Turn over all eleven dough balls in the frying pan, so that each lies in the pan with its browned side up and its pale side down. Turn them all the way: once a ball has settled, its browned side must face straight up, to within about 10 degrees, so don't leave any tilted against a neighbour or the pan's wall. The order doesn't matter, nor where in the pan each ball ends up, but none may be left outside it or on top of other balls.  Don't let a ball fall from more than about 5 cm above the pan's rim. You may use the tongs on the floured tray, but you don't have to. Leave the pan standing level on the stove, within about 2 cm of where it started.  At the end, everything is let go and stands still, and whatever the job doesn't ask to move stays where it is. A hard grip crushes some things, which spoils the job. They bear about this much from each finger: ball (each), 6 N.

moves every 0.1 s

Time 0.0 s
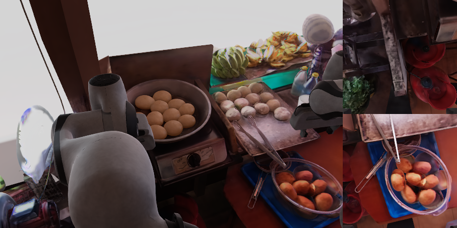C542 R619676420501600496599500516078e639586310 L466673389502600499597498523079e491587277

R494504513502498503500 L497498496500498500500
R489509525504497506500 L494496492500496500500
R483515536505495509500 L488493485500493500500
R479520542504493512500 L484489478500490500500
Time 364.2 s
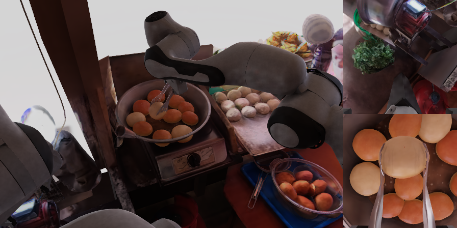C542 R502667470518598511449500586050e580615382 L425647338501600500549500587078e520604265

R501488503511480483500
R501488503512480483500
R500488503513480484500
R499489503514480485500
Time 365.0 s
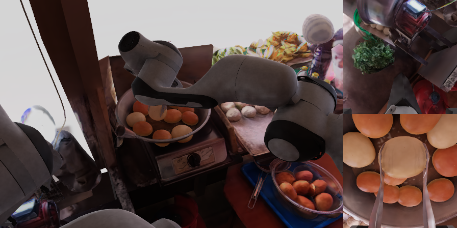C542 R492665468528585545416499555050e575615374 L425647338501600500549500587078e520604265

R508490493515479489500
R510489490515479490500
R511490488515479491500
R514491485516479492500
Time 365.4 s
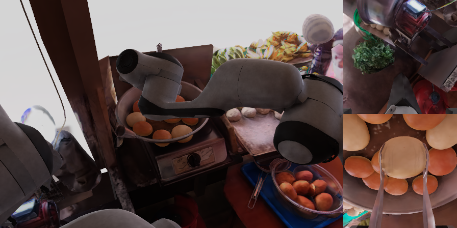C542 R489663466523574563406499535050e578609369 L425647338501600500549500587078e520604265

R517493482516478493500
R521495478516479495500e539459480
R524497475515479497500
R525501472516480498500
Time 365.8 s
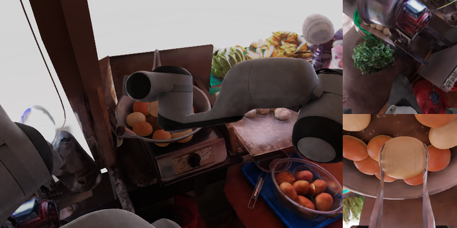C542 R490663463511561579401501513050e583601364 L425647338501600500549500587078e520604265

R525504470517481499500
R522517469519486499500
R520528469519491500500
R516528474516495501500
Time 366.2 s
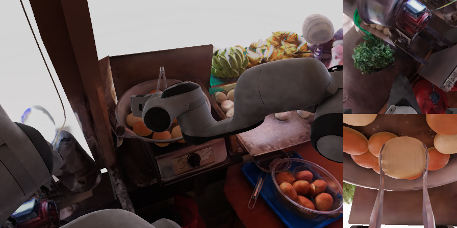C542 R493669456500545589400501499050e587597360 L425647338501600500549500587078e520604265

R512531477517497501500
R510531481520498501500
R508524486518499501500
R505526487518499501500
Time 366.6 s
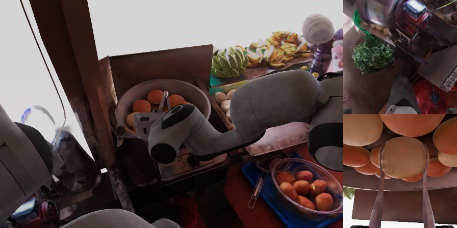C542 R495679450499531595400501498050e584598356 L425647338501600500549500587078e520604265

R504525488520499501500
R503519490518499502500
R503515491515498502500
R502507495511498502514
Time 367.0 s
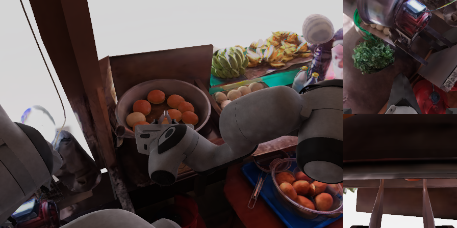C542 R496686446499517598400502499054e579602354 L425647338501600500549500587078e520604265

R503500498507498502507
R503496500505498501500
R504495501504498501495
R503496501504498501500
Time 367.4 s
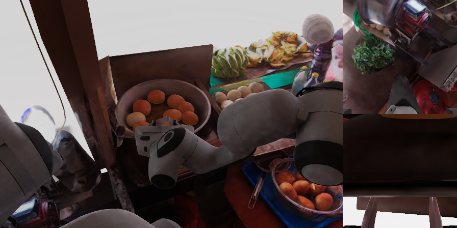C542 R496686446499515599400502499060e578603354 L425647338501600500549500587078e520604265

R503496500504497501495
R503497499503498501500
R504499498
R503499498
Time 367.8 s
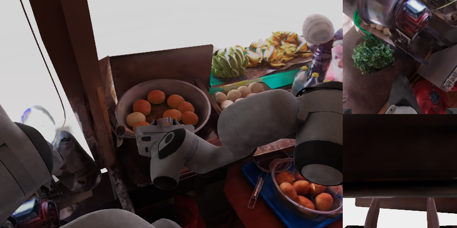C542 R496686447498512599400501498058e578603354 L425647338501600500549500587078e520604265

R502498498
R501498498
R501481502494500500500
R501464507488500500500
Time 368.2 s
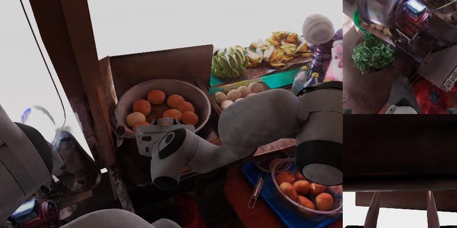C542 R496684447497512599400500497058e579602354 L425647338501600500549500587078e520604265

R501449513480500500500
R503439520473500499500
R502441525470500499500
R500446527470499499500
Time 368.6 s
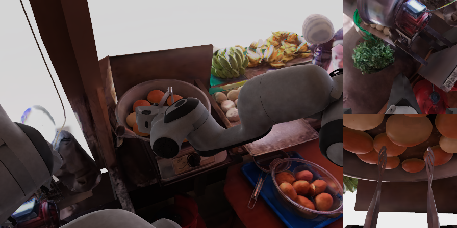C542 R497668451499534594400501498058e590594356 L425647338501600500549500587078e520604265

R496466528470499500500
R492483527471499500500
R489496528472498500500
R487502530472498500500
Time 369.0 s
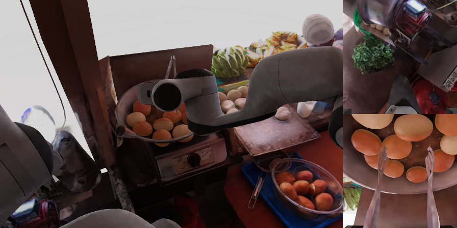C542 R500660457500558582400501500058e595592360 L425647338501600500549500587078e520604265

R485504533473497500500
R483505535473497501500
R482506537473498501500
R483507537473498501500
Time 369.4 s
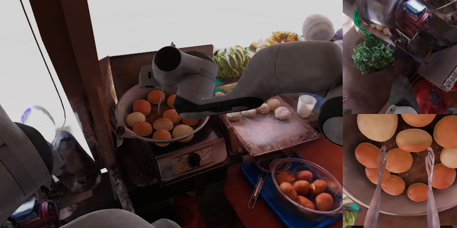C542 R500661465501581559400502499058e594595367 L425647338501600500549500587078e520604265

R483512537473498501500
R482517536474498502500
R482515530481498503500
R482516528483498503500
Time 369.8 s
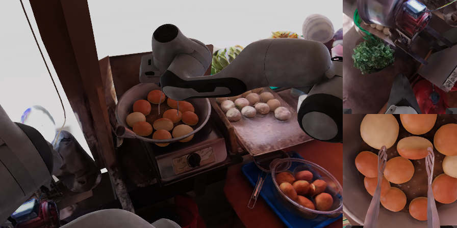C542 R500664471503591541400504499058e590601375 L425647338501600500549500587078e520604265

R483516524484498503500
R484514521484498504500
R485512521486498504500
R486510520488497505500
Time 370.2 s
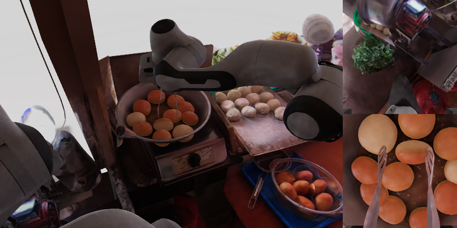C542 R499669474505596528400505500058e587608381 L425647338501600500549500587078e520604265

R487509518490497505500
R487509516491497505500
R488509515491498505500
R489509514491498505500
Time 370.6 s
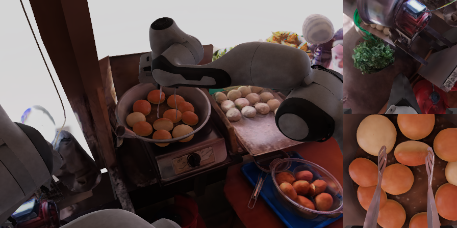C542 R498672477505598520400506499058e584614385 L425647338501600500549500587078e520604265

R489507514492498506500
R489505513494497506500
R490502511495497506500
R491501509496497506500
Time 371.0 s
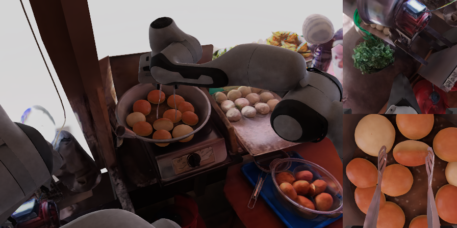C542 R498673478505598517400505499058e583617388 L425647338501600500549500587078e520604265

R491500508496497506500
R492500508497498506500
R493499509498498505500
R494497508499499503500
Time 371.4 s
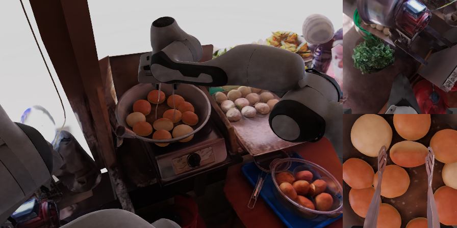C542 R497675479502599514400502497058e583619389 L425647338501600500549500587078e520604265

R495495505
R496495502
R497496500
R499498498
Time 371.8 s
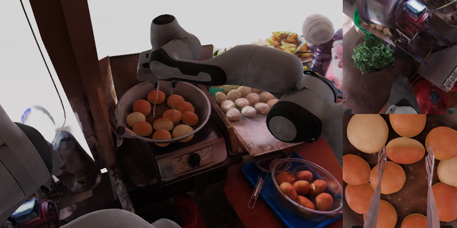C542 R495673480500599514400500497058e582621390 L425647338501600500549500587078e520604265

hold
R501500499
R502501499
hold
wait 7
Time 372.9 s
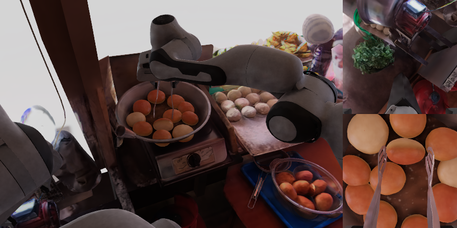C542 R495674480500599513400501497058e582621390 L425647338501600500549500587078e520604265

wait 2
R500498499
R500498499
R500498499
R500498499
hold
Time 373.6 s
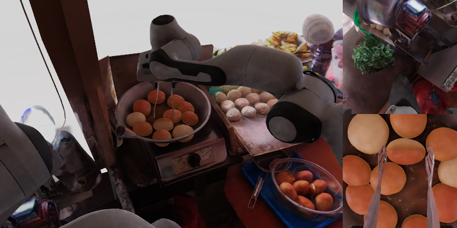C542 R495674480500599513400501497058e582621390 L425647338501600500549500587078e520604265

hold
hold
hold
hold
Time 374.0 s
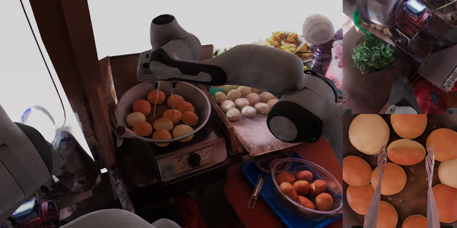C542 R496673480501599513400501497058e583620390 L425647338501600500549500587078e520604265

hold
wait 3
R500507496503500501500
R500514491506500501500
R501523488505500500500
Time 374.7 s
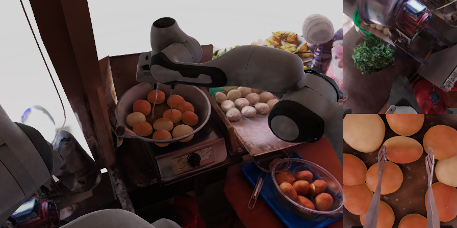C542 R494676480498599516400498497058e583619389 L425647338501600500549500587078e520604265

R504529487503500498500
R505526489502500497500
R505522494
R504514497
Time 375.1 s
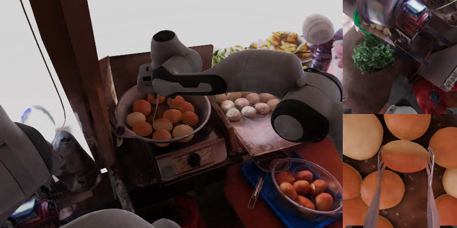C542 R495684476499599517400499497058e583616387 L425647338501600500549500587078e520604265

R503507499
R502501500
R501498500
R501497501
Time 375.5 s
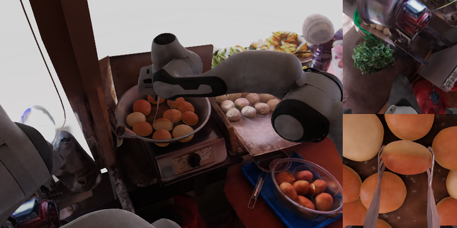C542 R495686476499599517400499497058e583616387 L425647338501600500549500587078e520604265

R501498501
R501499501502500499495
R500499500501500499495
R500500500501500499495
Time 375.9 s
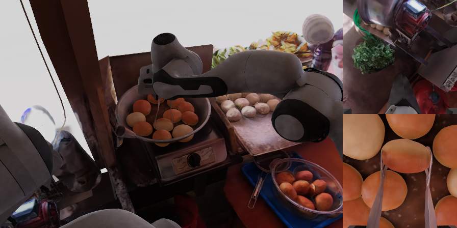C542 R495685476500598518400500497053e584616387 L425647338501600500549500587078e520604265

R500500500500500500495
R500500500500500500495
R500500500500500500495
R500500500500500500495
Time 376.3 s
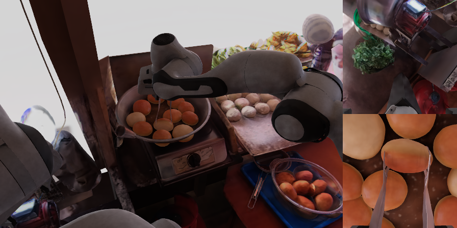C542 R496685476500598519400501497049e583616387 L425647338501600500549500587078e520604265

R500500500500500500495
R500484496505500500509
R500469492510500501500
R500452485517500501500
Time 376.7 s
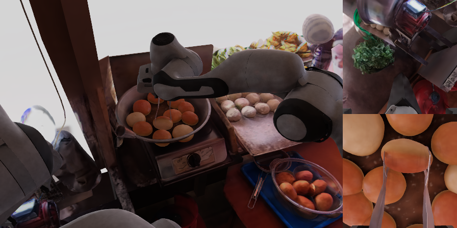C542 R495683477500597523400501497049e584614386 L425647338501600500549500587078e520604265

R501441479521499501500
R502444476522497501500
R501452477522494501500
R501471482521491501500
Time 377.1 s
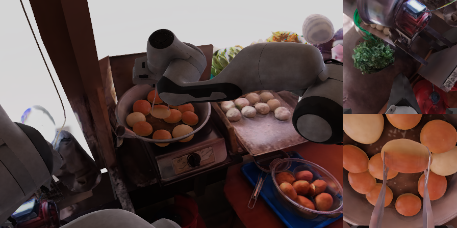C542 R493664471497588548400500493049e588602375 L425647338501600500549500587078e520604265

R499487487520489502500
R499498491520487502500
R498503492519487503500
R499503493519487504500
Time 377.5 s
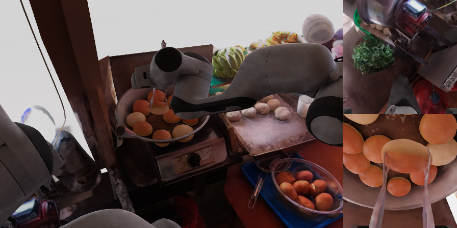C542 R491662468486574566402500479049e591598369 L425647338501600500549500587078e520604265

R499501492519487504500
R501503492518488505500
R502506492517490505500
R504512492516493505500
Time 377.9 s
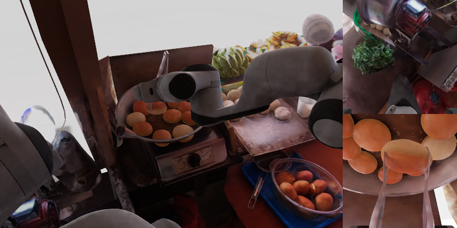C542 R491665465473559576406500467049e592596366 L425647338501600500549500587078e520604265

R504516492515495505500
R502521492515497505500
R500524493515498506500
R498530492517500507500
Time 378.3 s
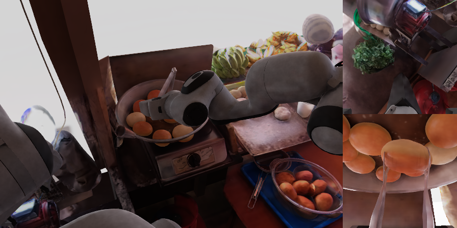C542 R494672460466545582407500462049e590596363 L425647338501600500549500587078e520604265

R498535493520501507500
R495525497516502505500e483511495
R494523496516501505500e483511496
R495520497518501506500
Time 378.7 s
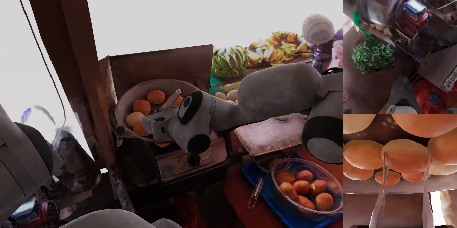C542 R495682457464531588407500462049e586598360 L425647338501600500549500587078e520604265

R497516499517501506500
R497514499514501505500
R494507501510501503514
R493502504507501502507
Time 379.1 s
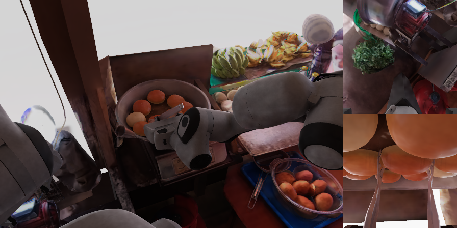C542 R496687454463520591407500463061e584599359 L425647338501600500549500587078e520604265

R493499506505501501500
R493497507505501501495
R493497507504501501500
R493497507504501501495
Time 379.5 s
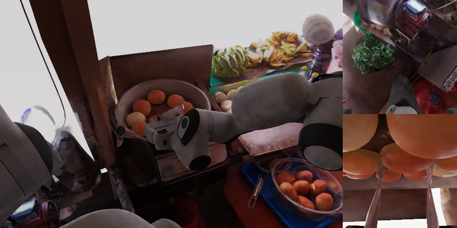C542 R496687455464519591407500463058e583600359 L425647338501600500549500587078e520604265

R493499506504500501500
R492500504
R493501503
R495501502
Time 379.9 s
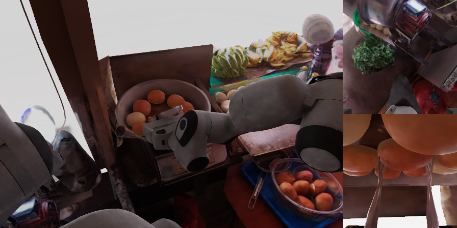C542 R495686456464516592407500463057e582601359 L425647338501600500549500587078e520604265

R497500501
R498482505494500498500
R498464508489500496500
R498448513482500493500
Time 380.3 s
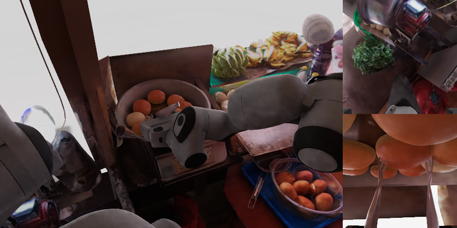C542 R492684457463520591407500463057e582601359 L425647338501600500549500587078e520604265

R501435517477501491500
R505437515477499491500
R507446512479496492500
R510463508480495493500
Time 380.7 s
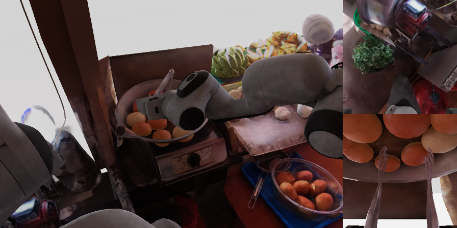C542 R492667463467542585407501463057e589596363 L425647338501600500549500587078e520604265

R510477505481494493500
R509487504482493493500
R509491502482492493500
R511492501482492493500
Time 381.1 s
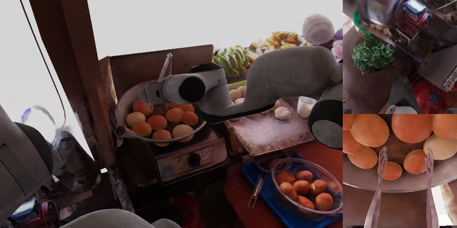C542 R493664466468559574409502459057e593596366 L425647338501600500549500587078e520604265

R513491500482492493500
R514490500480491492500
R516489500479491491500
R514489500478491490500
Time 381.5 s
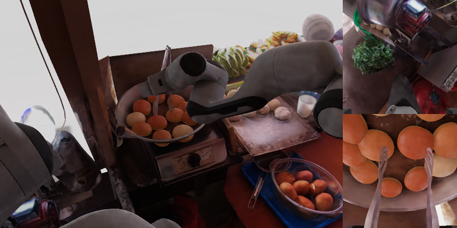C542 R495665468470574560411502454057e596595371 L425647338501600500549500587078e520604265

R511488501479490490500
R508489503479490489500
R505492504479490489500
R501496506479490489500
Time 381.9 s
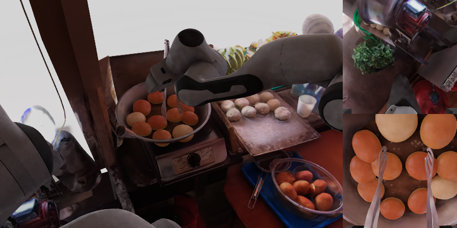C542 R499665469479589540415503448057e599595374 L425647338501600500549500587078e520604265

R497500507479490490500
R494506508479489490500
R492510508479489490500
R491513508480490491500
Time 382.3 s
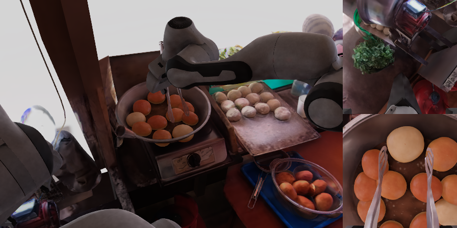C542 R502669470494598517419505441057e595602382 L425647338501600500549500587078e520604265

R490513507482491493500
R489511506485492496500
R489505505488493499500
R490500503490494501500
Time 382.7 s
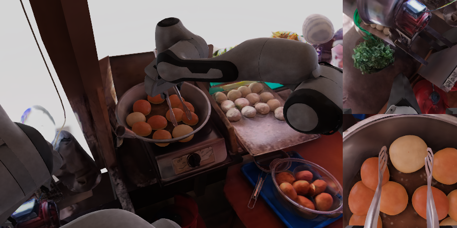C542 R501675471504600505422506437057e589612388 L425647338501600500549500587078e520604265

R491497502492495501500
R492496501492495502500
R492497501492495502500
R492498501492495502500
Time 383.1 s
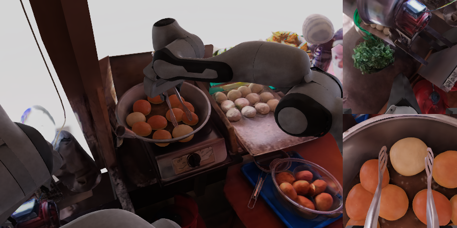C542 R501677472508600499423506437057e586618391 L425647338501600500549500587078e520604265

R491497500493496502500
R491494500495496504500
R491492499496496505500
R492490498497496505500
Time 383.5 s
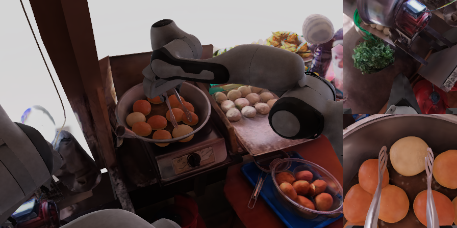C542 R501679473509600497423505437057e584622393 L425647338501600500549500587078e520604265

R493488496497495505500
R493488496497495505500
R495489497498496504500
R497493498498498502500
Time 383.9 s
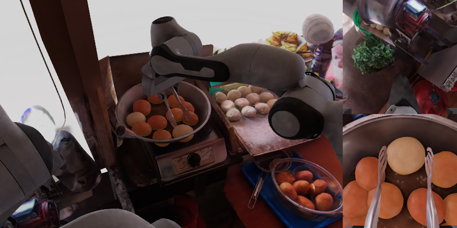C542 R499677472506600495425501434057e584622393 L425647338501600500549500587078e520604265

R500497499
hold
hold
R500502501
R500502501
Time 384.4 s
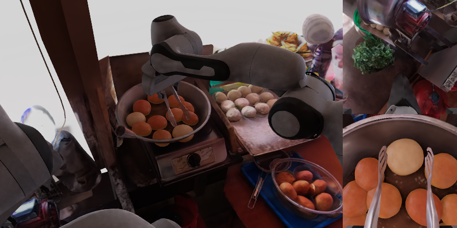C542 R499676472505600494426500433057e584622393 L425647338501600500549500587078e520604265

hold
hold
hold
hold
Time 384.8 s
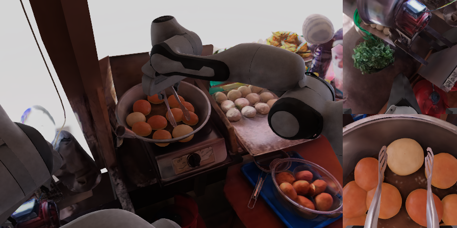C542 R499676472506600494426500433057e584623393 L425647338501600500549500587078e520604265

hold
R502507498
R503516496
R505523494
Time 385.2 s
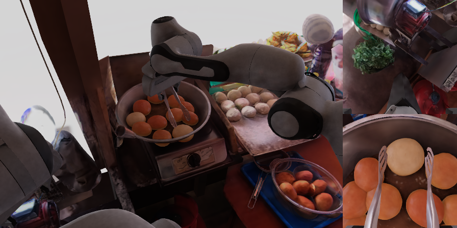C542 R499678472506600494426500433057e584623393 L425647338501600500549500587078e520604265

R505526494
R505521494
R506516493
R506512493
